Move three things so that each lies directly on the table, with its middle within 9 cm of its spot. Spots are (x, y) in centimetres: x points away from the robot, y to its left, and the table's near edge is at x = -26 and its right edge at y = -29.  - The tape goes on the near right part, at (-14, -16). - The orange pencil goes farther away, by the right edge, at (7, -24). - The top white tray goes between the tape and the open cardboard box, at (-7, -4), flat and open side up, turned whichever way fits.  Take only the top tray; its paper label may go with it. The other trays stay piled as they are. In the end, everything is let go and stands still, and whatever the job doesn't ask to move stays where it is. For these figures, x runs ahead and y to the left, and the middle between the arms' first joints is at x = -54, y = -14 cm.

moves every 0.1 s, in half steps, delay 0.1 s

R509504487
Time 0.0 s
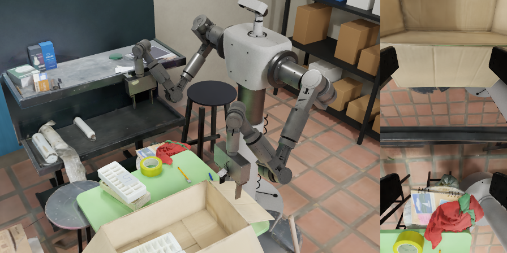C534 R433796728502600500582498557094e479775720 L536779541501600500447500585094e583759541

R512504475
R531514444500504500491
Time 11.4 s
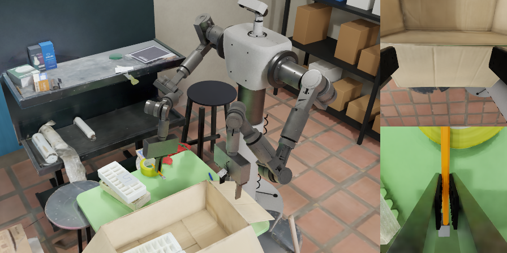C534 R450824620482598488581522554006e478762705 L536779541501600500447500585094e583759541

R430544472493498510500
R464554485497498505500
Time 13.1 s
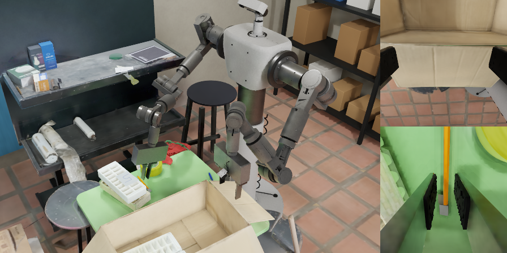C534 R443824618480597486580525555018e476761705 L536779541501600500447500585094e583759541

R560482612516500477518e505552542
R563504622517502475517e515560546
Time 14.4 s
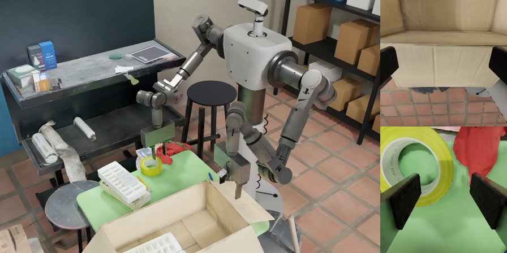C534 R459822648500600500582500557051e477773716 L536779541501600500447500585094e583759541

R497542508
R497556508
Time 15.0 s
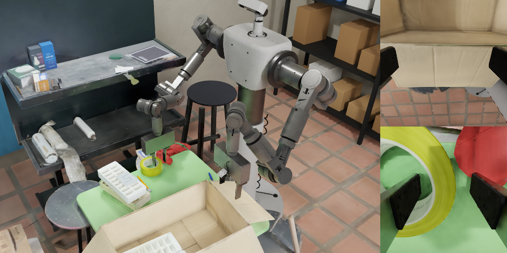C534 R458834649501600500582500557033e479777720 L536779541501600500447500585094e583759541

R500502500500500500467
R500500500500500500479
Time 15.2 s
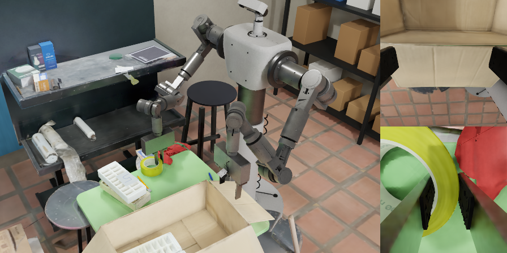C534 R458834649500600500583500556022e479778720 L536779541501600500447500585094e583759541

R500500500500500500479
R500500500500500500479
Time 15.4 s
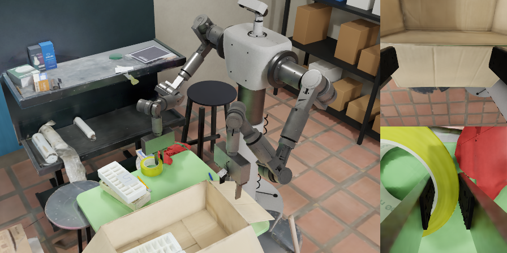C534 R458834649500600500583500556022e479778720 L536779541501600500447500585094e583759541

R500480500
R500462500
R500456500
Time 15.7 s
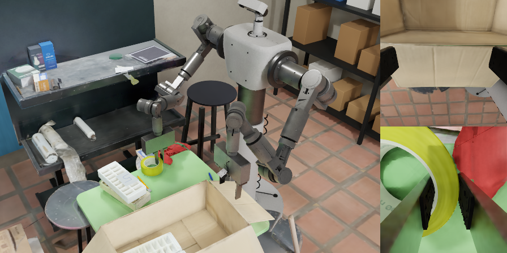C534 R458831650500600500582499557022e478777719 L536779541501600500447500585094e583759541

R498456499
R501474498
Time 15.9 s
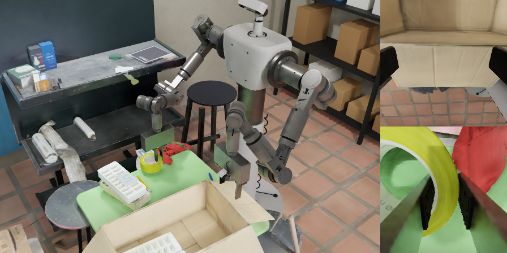C534 R458827650500600500582499557022e477776719 L536779541501600500447500585094e583759541

R501492498
hold
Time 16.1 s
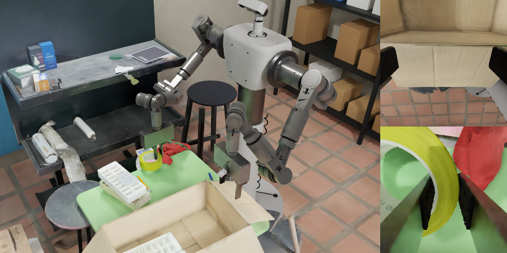C534 R458825650500600500583500556022e477775718 L536779541501600500447500585094e583759541

hold
R514498500
R529500500
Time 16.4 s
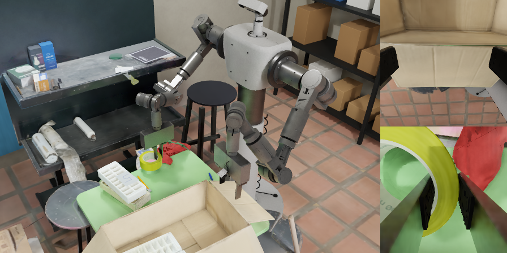C534 R458825650500600500583500556022e478775718 L536779541501600500447500585094e583759541

R564500497
R595500499
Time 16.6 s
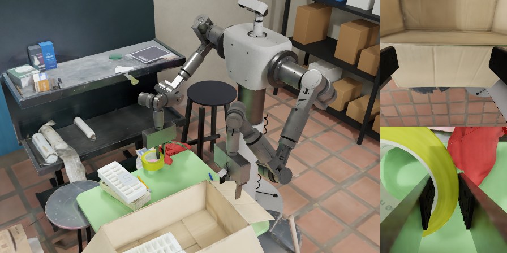C534 R464825650500600500583500556022e481777718 L536779541501600500447500585094e583759541

R621500499
R633502500
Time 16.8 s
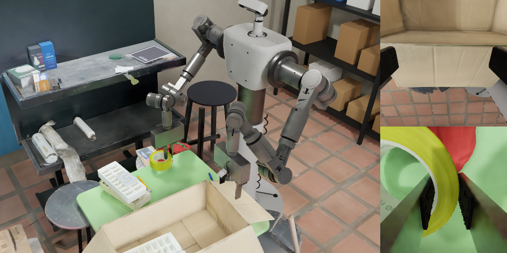C534 R476825650500600500583500556022e488780717 L536779541501600500447500585094e583759541

R631504499
R628506499
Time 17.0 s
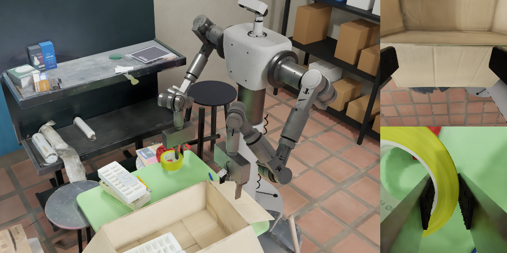C534 R491825649500600500583500556022e496783717 L536779541501600500447500585094e583759541

R580530499
R534552499
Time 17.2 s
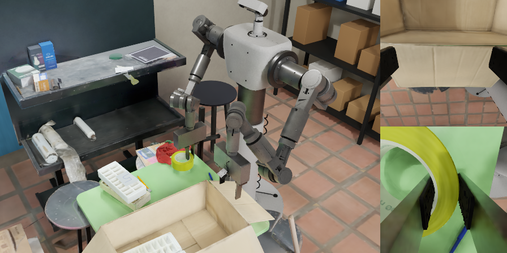C534 R502827649501600500582499557022e502785717 L536779541501600500447500585094e583759541

R508544503e495514518
R503528502e484506513
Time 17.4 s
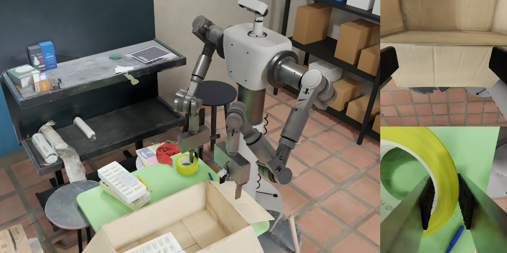C534 R503833650501600500583499556022e503786719 L536779541501600500447500585094e583759541

R498512499500500500521
R500504500500500500521
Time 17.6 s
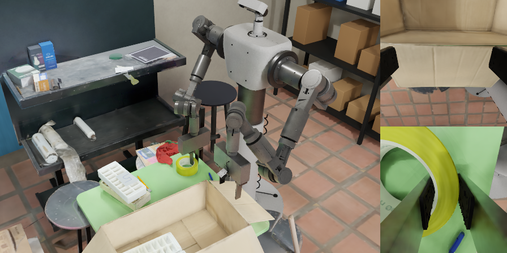C534 R503834649501600500583499556029e502787719 L536779541501600500447500585094e583759541

R500502500500500500512
hold
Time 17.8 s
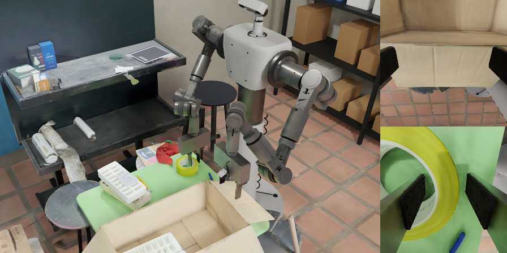C534 R503834649501600500583499556042e502787719 L536779541501600500447500585094e583759541

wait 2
R500484500
R498466499
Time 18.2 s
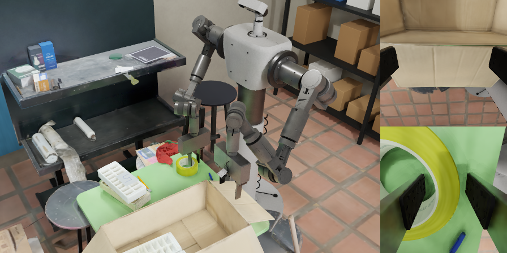C534 R502833650501600500583499556042e502786719 L536779541501600500447500585094e583759541

R468444483497482505500
R439430466494466508500
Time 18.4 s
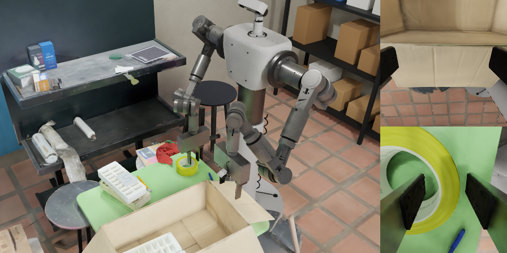C534 R500828648500600499579501561042e499784717 L536779541501600500447500585094e583759541

R408440450492452512494
R384454439493440514494e402440480
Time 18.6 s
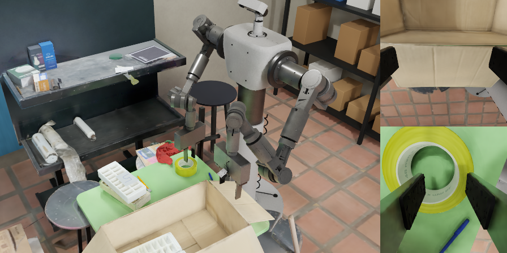C534 R491821643496600496566505575038e491778714 L536779541501600500447500585094e583759541

R373456434493436517493
R373454434494436520495
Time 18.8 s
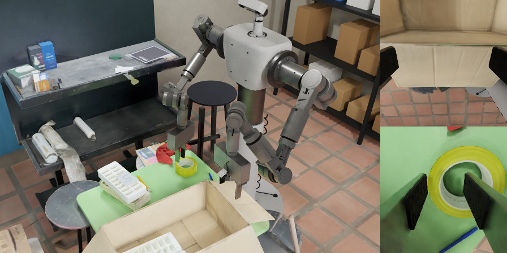C534 R478817636492599492545511589034e481772712 L536779541501600500447500585094e583759541

R378456438496438521494
R375456435497440522495e455442482
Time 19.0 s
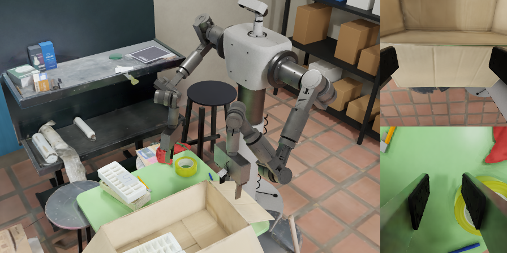C534 R465813629486598487521515597030e473765710 L536779541501600500447500585094e583759541

R375456435499440523494e470444477
R378456435499440523495
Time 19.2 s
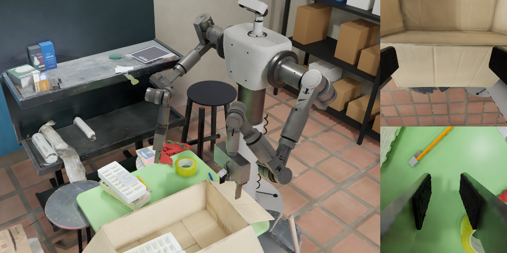C534 R451809623481597483496516599026e469759708 L536779541501600500447500585094e583759541

R378454435502440526494
R378454435504440527495
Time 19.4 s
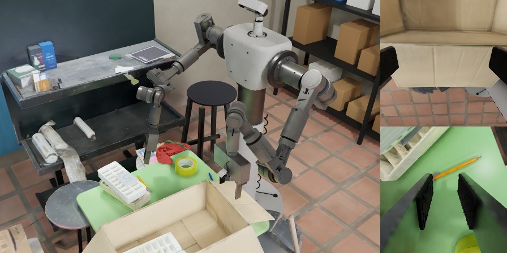C534 R437804616477595479471514595022e468753705 L536779541501600500447500585094e583759541

R388470441504444527495
R406486442504446527500
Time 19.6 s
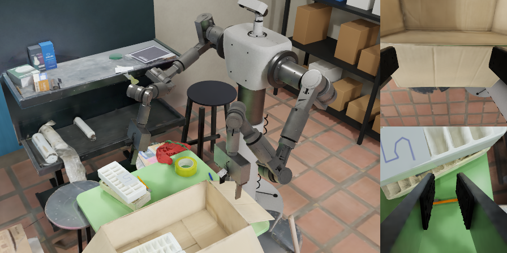C534 R424799609472592474449508586019e472748700 L536779541501600500447500585094e583759541

R436502462505462518500
R471512476503478509500
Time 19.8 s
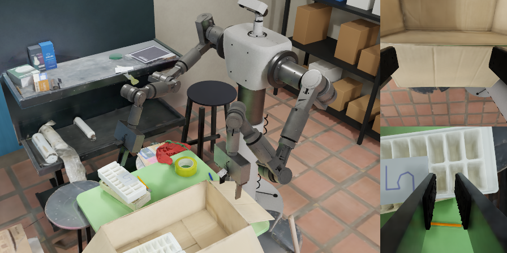C534 R416799604469590471436502577018e476744695 L536779541501600500447500585094e583759541

R487506487501490506500
R498502496
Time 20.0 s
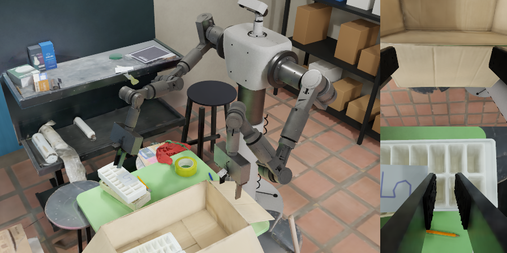C534 R414800603468590470432500574018e479742694 L536779541501600500447500585094e583759541

hold
hold
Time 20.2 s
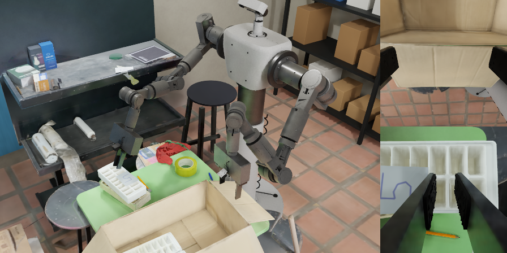C534 R414800603468590470433500574018e479742693 L536779541501600500447500585094e583759541

hold
hold
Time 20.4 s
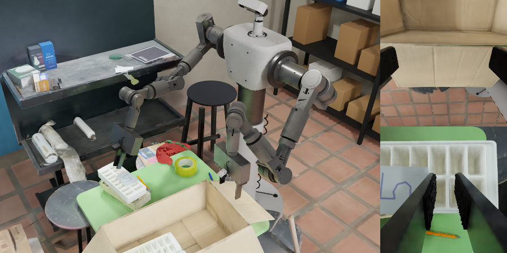C534 R414800603468590470433500574018e479741693 L536779541501600500447500585094e583759541

hold
R502508508
R504518515500498500500
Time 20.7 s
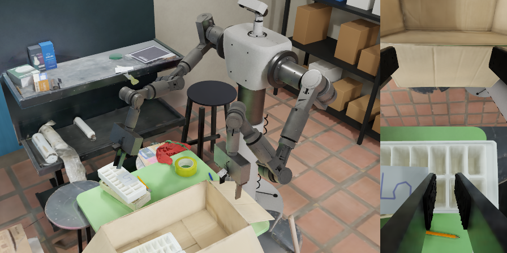C534 R414801603467590470432500574018e480743693 L536779541501600500447500585094e583759541

R504528512
R501532506
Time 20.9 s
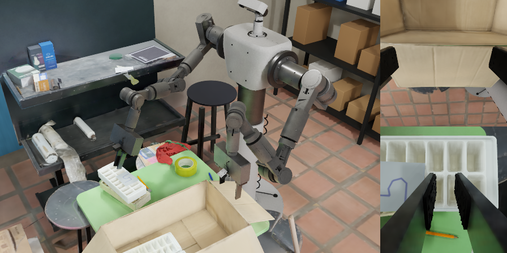C534 R415803605468590470432500573018e481745694 L536779541501600500447500585094e583759541

R501532503
R499530502
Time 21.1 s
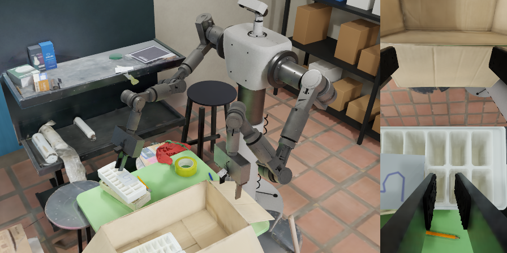C534 R416807604468590470431500573018e482747695 L536779541501600500447500585094e583759541

R500528500
R500524500
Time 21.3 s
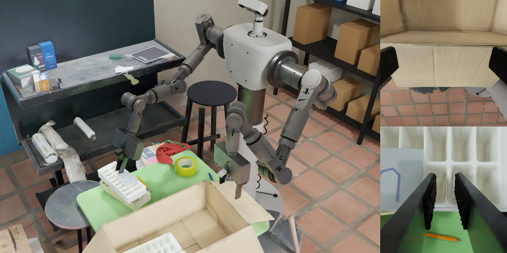C534 R416810604468590470431500573018e482748695 L536779541501600500447500585094e583759541

R499514502500500500482
R499504502500500500482
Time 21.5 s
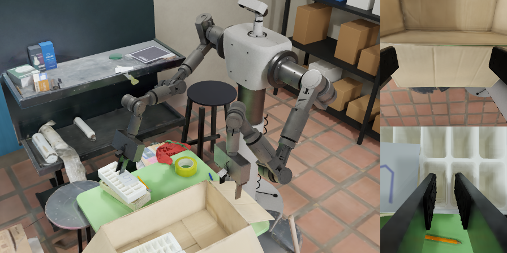C534 R416811604468590470431500573011e482748695 L536779541501600500447500585094e583759541

R500500500500500500489
R500500500500500500490e491498503
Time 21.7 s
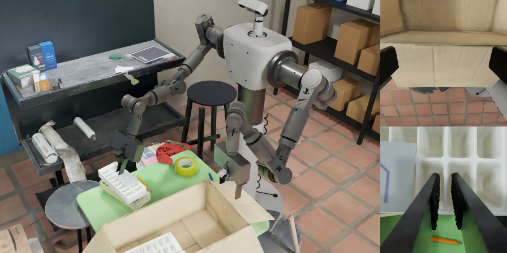C534 R416811604468590470431500573011e481748695 L536779541501600500447500585094e583759541

R500500500500500500490
hold
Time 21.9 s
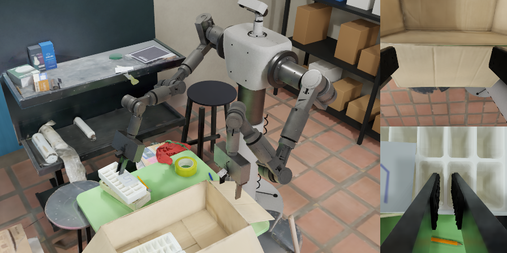C534 R416811604468590469431500573011e481748696 L536779541501600500447500585094e583759541

hold
hold
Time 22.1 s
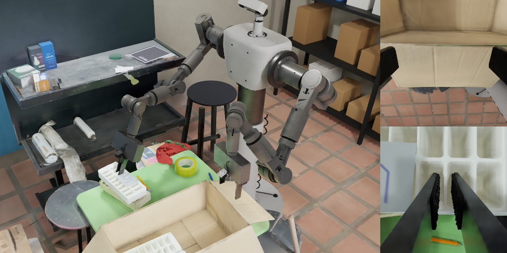C534 R416811604468590469431500573011e481749696 L536779541501600500447500585094e583759541

hold
R500490500
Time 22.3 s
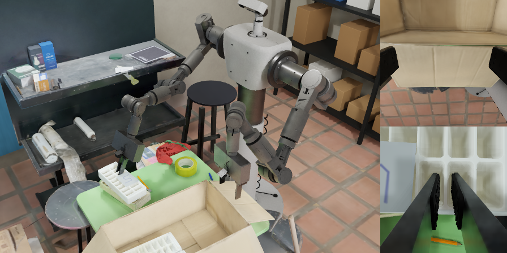C534 R416811604468590469431500573011e481749696 L536779541501600500447500585094e583759541

R500480500
R500464500
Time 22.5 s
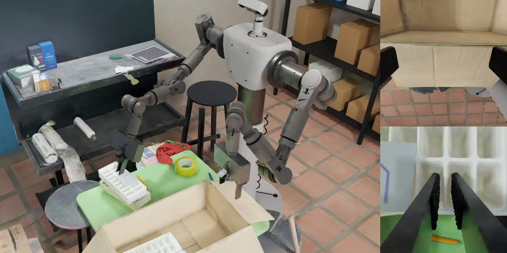C534 R416810605468590470432500573011e481748696 L536779541501600500447500585094e583759541

R500450500
R498450499
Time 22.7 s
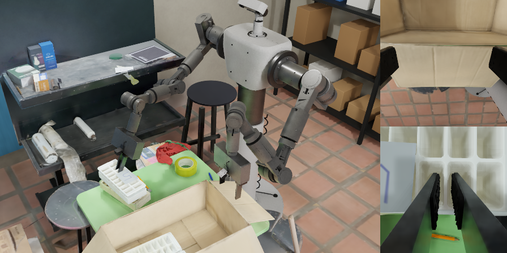C534 R415805605468590470432500573011e480747695 L536779541501600500447500585094e583759541

R498458499
R501476498
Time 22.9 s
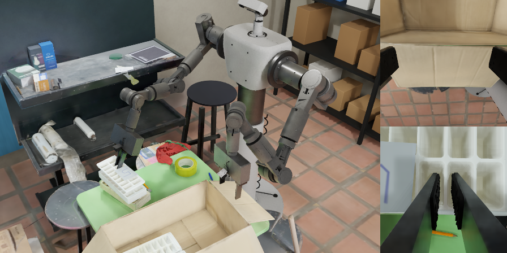C534 R415801605468590470432500573011e480746695 L536779541501600500447500585094e583759541

R501494498
hold
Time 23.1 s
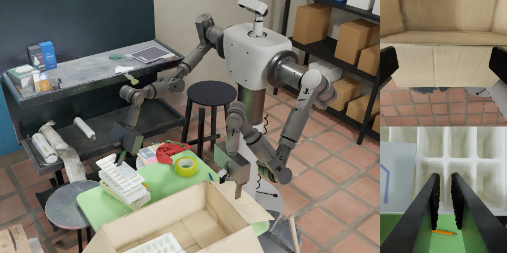C534 R415800605468590470432500573011e480745694 L536779541501600500447500585094e583759541

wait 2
R516498501500492500490
R532500502500484500490
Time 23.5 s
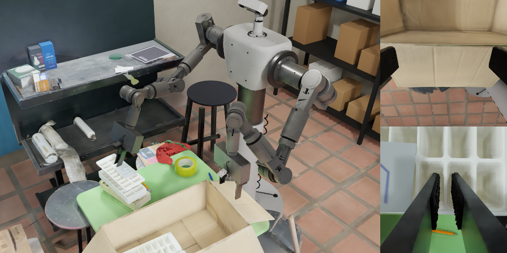C534 R415799605468589469430500571011e481747695 L536779541501600500447500585094e583759541

R574502504501464498490
R606500506501446498490
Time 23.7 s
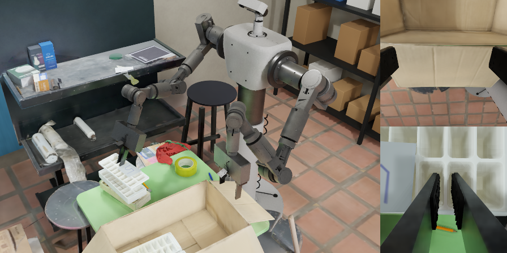C534 R422798605472590465421499562011e484751696 L536779541501600500447500585094e583759541

R633502507501436498490
R640502510500432500490e525564531
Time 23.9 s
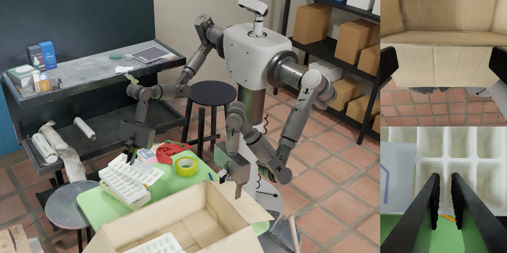C534 R436798606482590460409499541011e489758698 L536779541501600500447500585094e583759541

R640508510498432499490e511556534
R636516512501432498490
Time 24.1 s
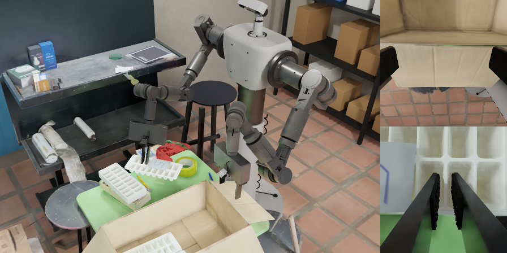C534 R452798607493590456401500515011e492764700 L536779541501600500447500585094e583759541

R619538510501442498490
R604556507498448499490
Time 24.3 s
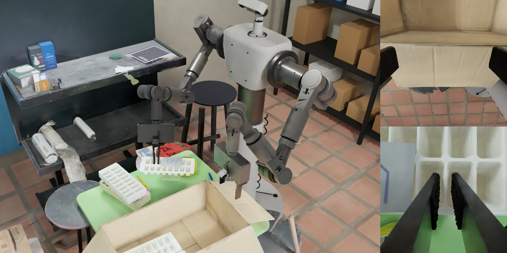C534 R464802608503590456400500492011e494768703 L536779541501600500447500585094e583759541

R568578507500468500490e500542536
R535592505501486498490e488540540
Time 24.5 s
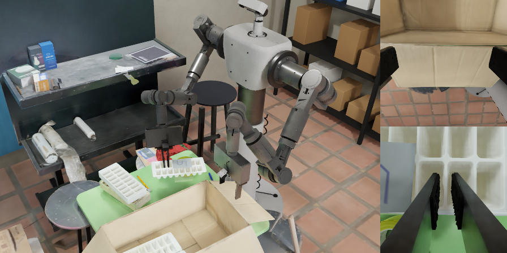C534 R475809608510589456403500478011e495772706 L536779541501600500447500585094e583759541

R508598506500494500490
R501596503
